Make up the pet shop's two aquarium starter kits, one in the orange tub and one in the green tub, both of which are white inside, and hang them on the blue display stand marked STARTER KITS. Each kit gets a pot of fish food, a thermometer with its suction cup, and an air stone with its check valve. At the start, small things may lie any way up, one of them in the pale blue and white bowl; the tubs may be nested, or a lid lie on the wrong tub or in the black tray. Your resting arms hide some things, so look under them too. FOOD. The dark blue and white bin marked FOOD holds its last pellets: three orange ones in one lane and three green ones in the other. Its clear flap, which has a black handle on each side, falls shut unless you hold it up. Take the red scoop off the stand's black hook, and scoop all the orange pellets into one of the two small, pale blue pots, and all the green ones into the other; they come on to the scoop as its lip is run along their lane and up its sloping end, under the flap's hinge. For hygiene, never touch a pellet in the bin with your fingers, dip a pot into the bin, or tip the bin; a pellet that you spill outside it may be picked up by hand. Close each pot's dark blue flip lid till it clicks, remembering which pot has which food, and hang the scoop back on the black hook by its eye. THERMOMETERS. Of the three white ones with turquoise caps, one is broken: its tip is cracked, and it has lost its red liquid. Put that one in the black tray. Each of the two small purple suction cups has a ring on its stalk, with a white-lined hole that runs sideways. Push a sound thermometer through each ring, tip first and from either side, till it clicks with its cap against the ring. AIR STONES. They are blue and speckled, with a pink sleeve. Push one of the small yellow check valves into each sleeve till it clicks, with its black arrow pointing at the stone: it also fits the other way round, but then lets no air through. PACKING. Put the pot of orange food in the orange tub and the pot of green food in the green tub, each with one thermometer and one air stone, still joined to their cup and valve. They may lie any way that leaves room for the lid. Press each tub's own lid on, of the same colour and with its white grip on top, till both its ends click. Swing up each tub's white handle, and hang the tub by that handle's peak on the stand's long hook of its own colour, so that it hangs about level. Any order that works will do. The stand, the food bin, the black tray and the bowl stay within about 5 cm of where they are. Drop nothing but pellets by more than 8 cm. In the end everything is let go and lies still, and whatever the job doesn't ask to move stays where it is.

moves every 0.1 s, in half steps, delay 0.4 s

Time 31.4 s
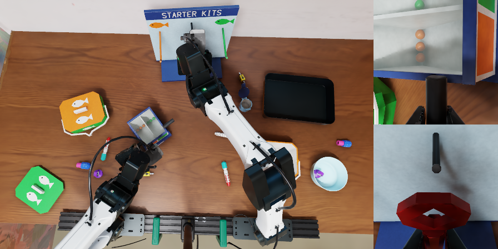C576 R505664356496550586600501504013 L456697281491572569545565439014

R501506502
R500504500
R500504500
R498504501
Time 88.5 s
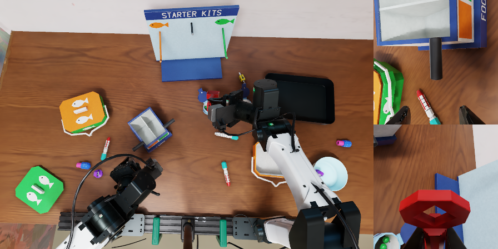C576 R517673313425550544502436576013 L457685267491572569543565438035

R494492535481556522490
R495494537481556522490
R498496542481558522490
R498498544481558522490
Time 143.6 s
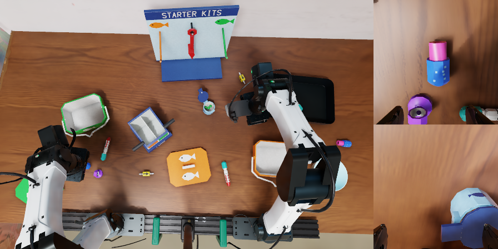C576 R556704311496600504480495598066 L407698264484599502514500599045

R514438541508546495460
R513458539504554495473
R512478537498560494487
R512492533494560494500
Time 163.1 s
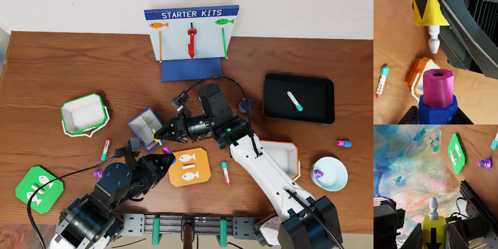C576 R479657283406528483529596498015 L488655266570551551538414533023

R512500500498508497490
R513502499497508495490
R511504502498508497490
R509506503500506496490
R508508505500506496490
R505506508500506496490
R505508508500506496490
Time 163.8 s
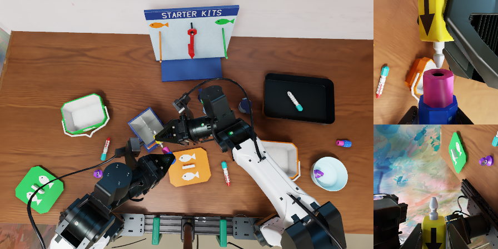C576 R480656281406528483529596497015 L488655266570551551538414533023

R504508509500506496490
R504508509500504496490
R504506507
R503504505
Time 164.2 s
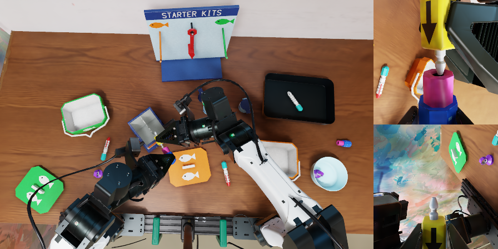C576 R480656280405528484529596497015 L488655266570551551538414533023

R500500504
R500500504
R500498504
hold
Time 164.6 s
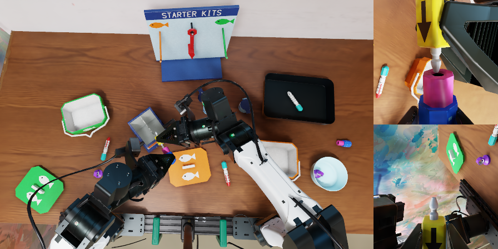C576 R480657280406530485531595496015 L488655266570551551538414534023

R500498504
R499498503
R499498503
hold
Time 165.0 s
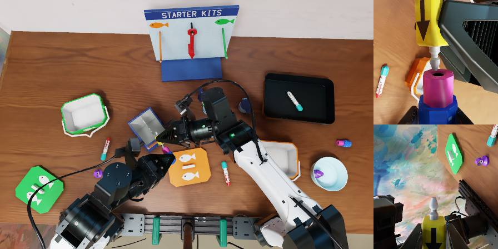C576 R480657280406530485531595496015 L488655266570551551538414534023

R499498503
hold
hold
hold
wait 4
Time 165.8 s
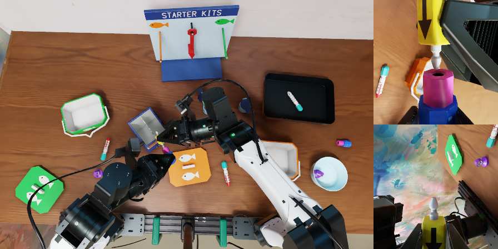C576 R481657281406530486531595496015 L488655266570551551538414534023

R499502498
R501502497
R502502496
R503500493
R505500490
R507500486
R510498479
R513498473
R513498473
R515500471
R514500470
R515500471
R515498471
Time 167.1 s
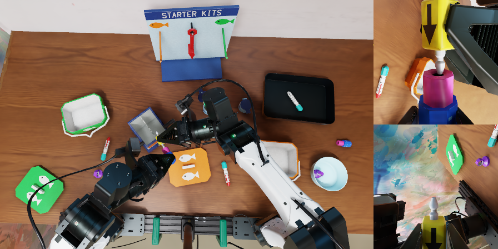C576 R481656280406530486531595497015 L488655266570551551538414534023

R516498469
R514498470
R510498475 L498500504
R508500479
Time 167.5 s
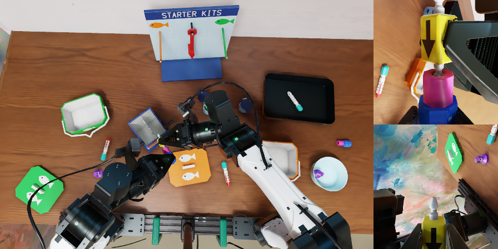C576 R482656279406531486531595497015 L488655266570551551538414533023

R508500479
R509500480
R509500480
R505500482
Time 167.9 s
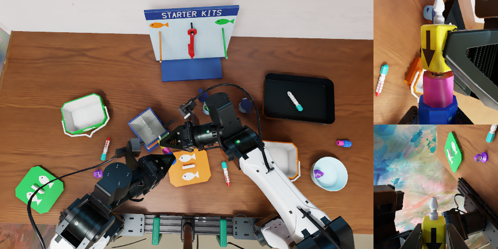C576 R483656277406531487532595497015 L489655266570550550538414533023

R503500486 L496500505
R501500487 L494500506504496502490
R500500488 L493500507504494502490
R499500491 L492502510502494503490
R499500491 L492502510502494503490
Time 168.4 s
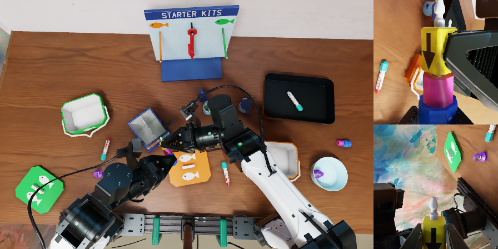C576 R484656276406531487532595497015 L489654265572550548538414533023

R498500494 L492502510502494503490
R500500493 L490500511504494502490
R502500489 L490500514504494502490
R504500488 L489502516502494503490
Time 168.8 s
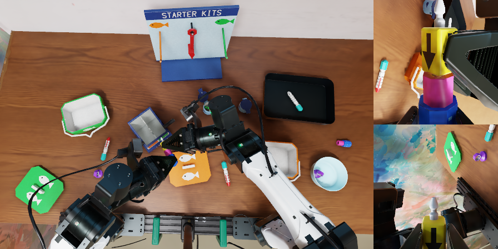C576 R484656276406531488532595497015 L490654265572550548538414533023

R503498486 L487502518504494502490
R501498487 L486502519504492502490
R500496488 L484500520504490502490
R500498488 L484500520505490504490
R498496489 L482500521505490504490
R498498489 L482500521505490504490
R498498489 L484500520505490504490
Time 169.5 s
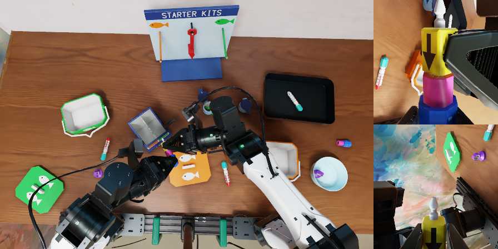C576 R485656276406531488532595497015 L490655264573550546539414533023

R498498489 L484500522505488504490
R498498489 L484500522505488504490
R498498494 L490500514505488504519
R501500497 L495500508505488504519
R500500496 L495500508504490502515
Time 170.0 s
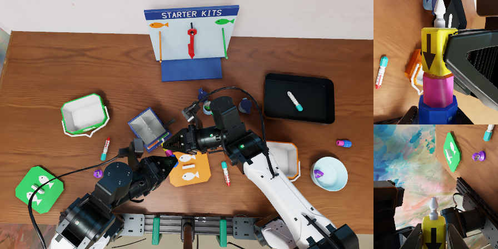C576 R485656275406531488532595497015 L490655264573550546539414533023

R497500499
R494500499 L495492484
R494500499 L485482474
R494500499 L477474465
R496502505 L480462458498506494500
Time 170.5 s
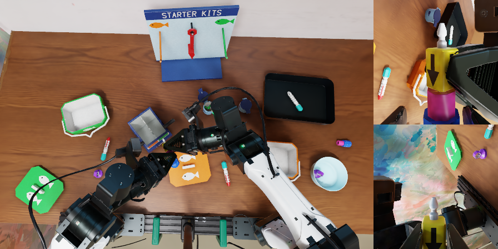C576 R486656275406531487531595496015 L488655266569551551540414533041

R520514509502506489490 L483470459496508493500
R544524510506510480490 L486478464494508494500
R565524516517512475490 L489498469485504495500
R578516529529514472490 L494516473479500497500
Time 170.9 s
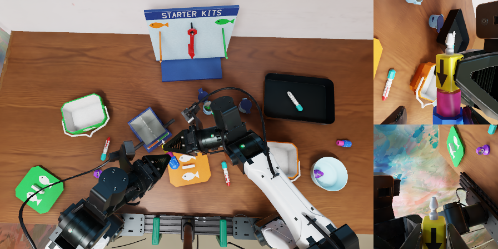C576 R485656274406529485530595496015 L484654264565553554540415535041

R574508534537512472490 L497520476476498496500
R576510537541510471490 L497526481473494496500
R580516536539510468490 L496534483470490498500
R572514535534510471490 L500532486472492497500
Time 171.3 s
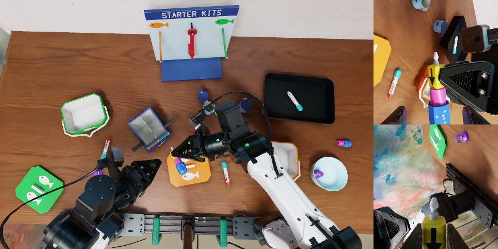C576 R493662270410539483541590487015 L478652261562556555540417539041

R575516532532510468490 L499538487470490498500
R582520528529510464490 L496542486468488499500
R577518527526510467490 L497542485470490498500
R581522526525510465490 L497546485467488497500
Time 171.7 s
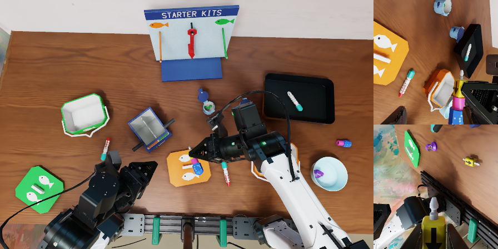C576 R505666271416553491554584492015 L475657260556564553539423551041

R588528522523510462490 L495552482466488498500
R582528521520510464490 L497552481466490498500
R586532516518510462490 L495556482464488499500
R593540512515512460490 L494562480462486500500
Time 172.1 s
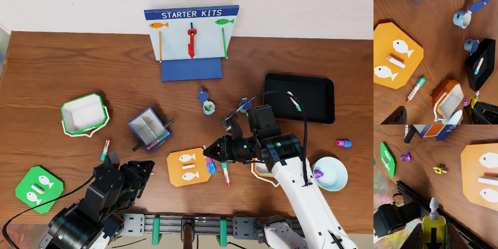C576 R516669272424565499565576497015 L473662260549571551536431563041

R595542508512512459490 L493566478461486499500
R598542508512512456490 L492566477461484499500
R601542506512512456490 L494566475461484499500
R591536506510512460490 L498560475463486498500
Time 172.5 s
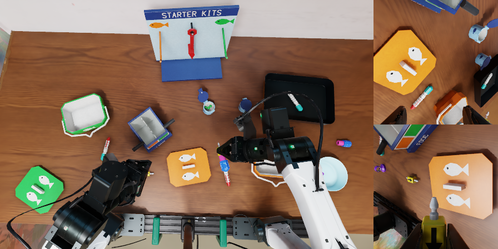C576 R525672274432573507574568500015 L470667260542577547532439572041

R593536504510512460490 L495560474463486498500
R599538506511512457490 L493562474461484499500
R591534508510512460490 L494558473465486497500
R595534508510512460490 L496558472463486498500
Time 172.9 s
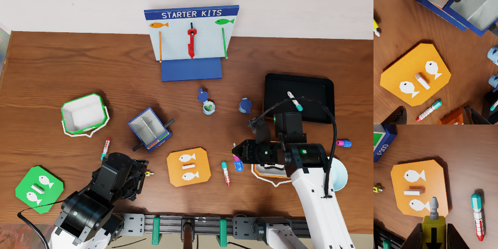C576 R539677274448584516585553498015 L467675261533586539525452584041

R600534507511512457490 L495560470463484498500
R593532504508512461490 L498554471465484497500
R591530501508512461490 L496554472465484497500
R591528501507512462490 L496552472466484496500
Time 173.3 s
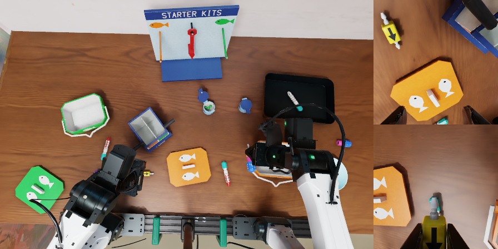C576 R550682274461589521591541497015 L464682261526591530519464592041

R585526500505512463490 L498550471466484496500
R575522499504510466490 L502544470471486495500
R560516497503510475490 L509532473477490491500
R556512498502510477490 L509530473480492491500
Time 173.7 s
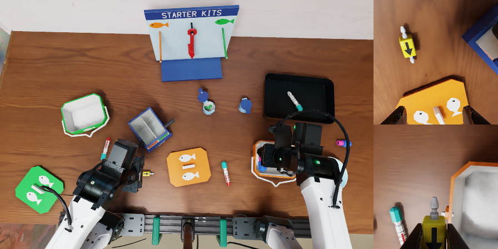C576 R562687275477593529596526494015 L461689261520596520510478597041

R549510499503510479490 L510528475480492491500
R547508499501508480490 L510528475480494491500
R544508498503508482490 L510526475482494490500
R543506501503508482490 L510524475482494490500
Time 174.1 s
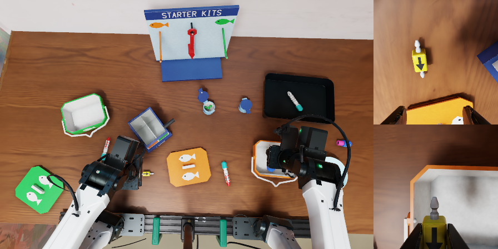C576 R570690275488594532598515492015 L459693260516598512504487599041

R542508499501510483490 L510524475482494490500
R542506499501510483490 L512524474482494490500
R538506497500510486490 L512522474484494489500
R532504498500508486490 L514518474485496488500
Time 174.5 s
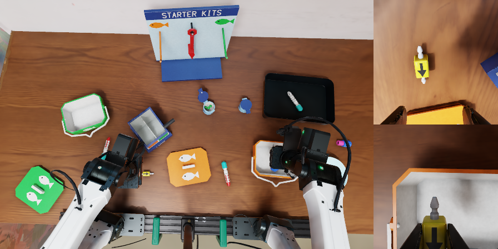C576 R574692275493594534599511491015 L458695260514599509501491600041

R528502499500508488490 L516516473485496488500
R525500498501508490490 L516514473488498489500
R525500498501508490490 L516514473488498489500
R523500499501508490490 L516514473488498489500
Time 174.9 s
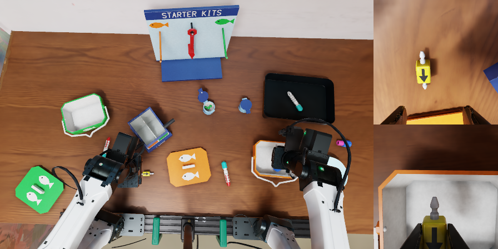C576 R576693275496594534599507490015 L457697260513599506499494600041

R519500500500506493490 L518510479490498488500
R513500499500504496490 L517504486492500488500
R509500499 L515502490495500492500
L510500494497500495500
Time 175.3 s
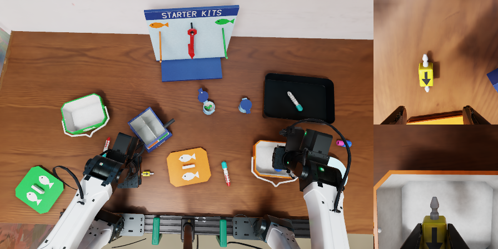C576 R577693275499594535599505489015 L457698259513599505498495600041

L505502497
hold
hold
hold
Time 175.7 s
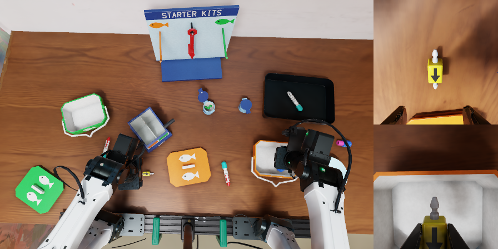C576 R579693275502594535599503487015 L458698257516599502497498600041

hold
R498516501
R501530502
R499544498
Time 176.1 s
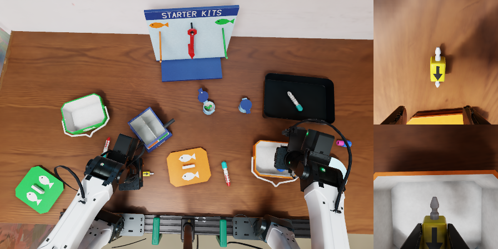C576 R580693275502594535599502487015 L459699257518598501496500600041

R498550497
R496552493492500503490
R496548493494500502490
R496546493494500502490
R496546493494500502490
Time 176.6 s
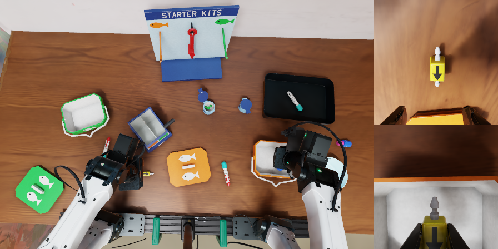C576 R580697276503593537599502487015 L459699257518598501496499600041

R496536493494500502490
R496532493494500502490
R497528495
R497530495
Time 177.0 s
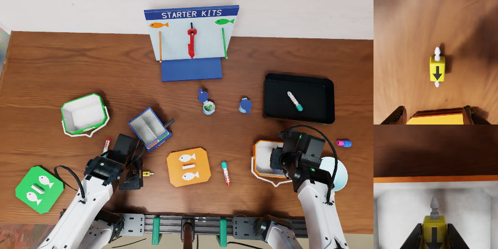C576 R580703276503593537599502487015 L459699257518598501496499600041

R496528493494500502490
R496528493
R497526495
R496528493
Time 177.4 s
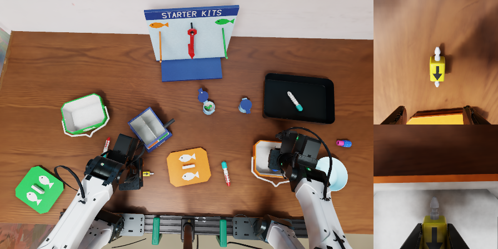C576 R580707276503593537599502487015 L459699257518598501496499600041

R496522493
R496516493
R497510495
R496510498
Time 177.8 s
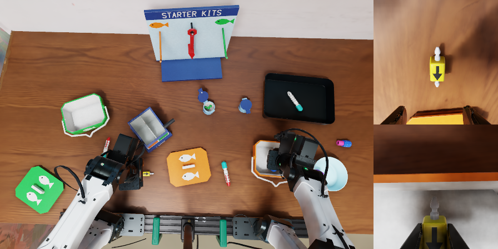C576 R580710276503593537599502487015 L459699257518598501496499600041

R496510498
R496510498
R498506497
hold
hold
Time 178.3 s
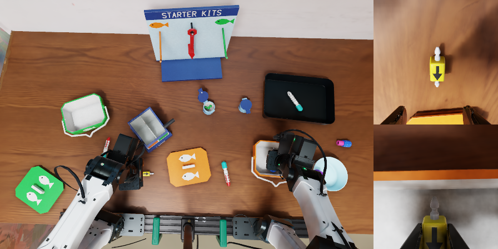C576 R580712276503593536599502487015 L459699257518598501496499600041

hold
R500500500500500500514
R500500500500500500511
R500500500500500500508
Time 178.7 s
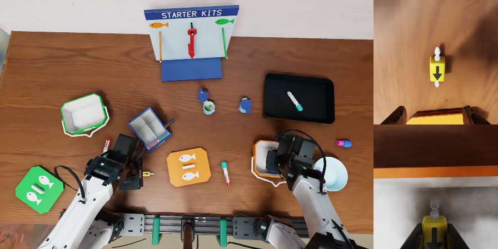C576 R580713275503594535599502487015 L459699257518598501496499600041

hold
hold
hold
R500478500
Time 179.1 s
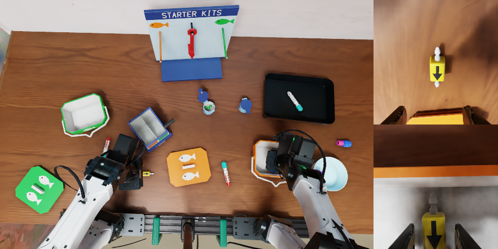C576 R580713275503594535599502487026 L459699257518598501496499600041

R500454500
R504422509
R511392531514502496500
R525398536513510499521
R537414531510518501521
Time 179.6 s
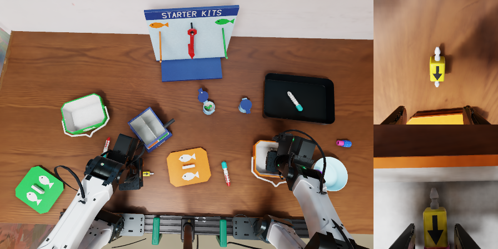C576 R580713274502594533599502487026 L459699257518598501496499600041

R554436529507532503511
R567450526503540505500
R576464522498548508500
R580470520497550509500
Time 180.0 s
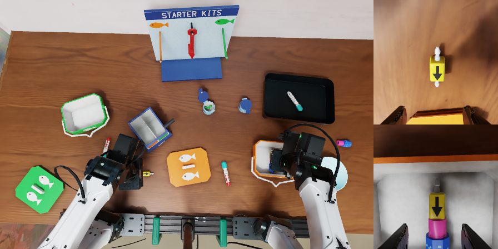C576 R580703273501595530599503486036 L459699257518598501496499600041

R581474522498552508500
R582474521498552508500
R582478521497554507500
R584480520497554507500
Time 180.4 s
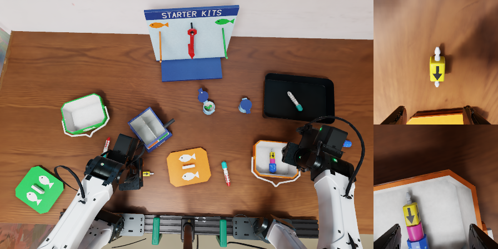C576 R589696276504596528595505468046 L459699257518598501496499600041

R583482518497554507500
R585484517497554507500
R585486517497556507500
R585490517495556508500
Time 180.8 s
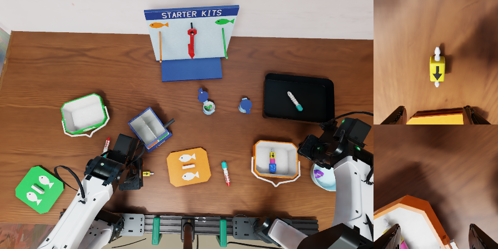C576 R604694278506597522581508441046 L459699257518598501496499600041

R586492516494556506500
R586494516494556506500
R586496516496556505500
R587498513496556505500
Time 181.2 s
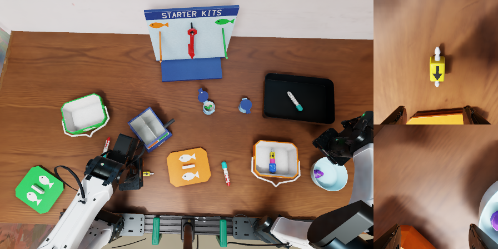C576 R616694280506599515561508421046 L459699257518598501496499600041

R587502513494556506500
R584504513494554506500
R561502511497540502500
R552502507497536499500
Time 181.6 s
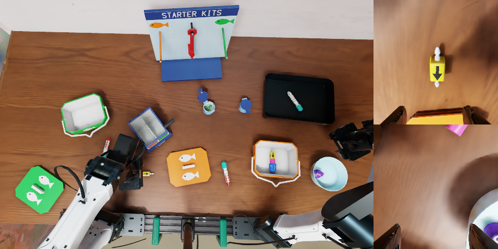C576 R630695282505599509537507407046 L459699257518598501496499600041

R549500506497534499500
R552502507498532501500
R546504501497528502500
R539502501498524501500
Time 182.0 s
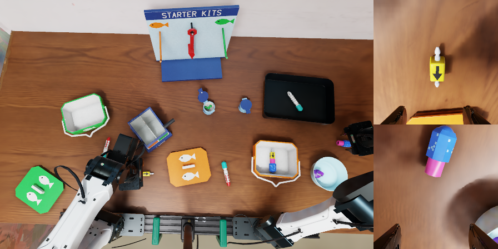C576 R641698284502600504514504401046 L459699257518598501496499600041

R533500503499520498500
R530498502499518498500
R529500501497516499500
R531502499497516499500
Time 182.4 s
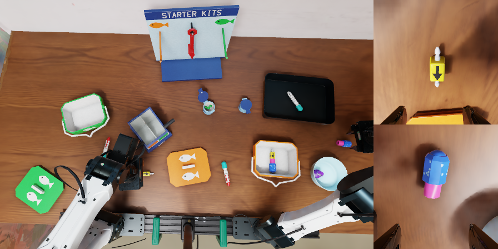C576 R647699285500600502500502400046 L459699257518598501496499600041

R531502499497516499500
R523500499499512498500
R518496498499510498500
R515494497501506497500
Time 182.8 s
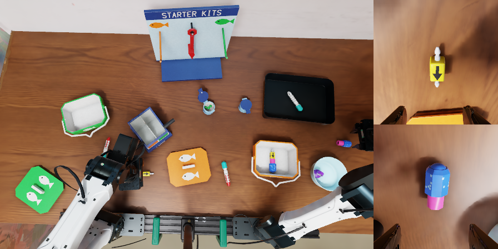C576 R650700285499600501493501400046 L459699257518598501496499600041

R513494499
R512496497
R511496495
R512496497
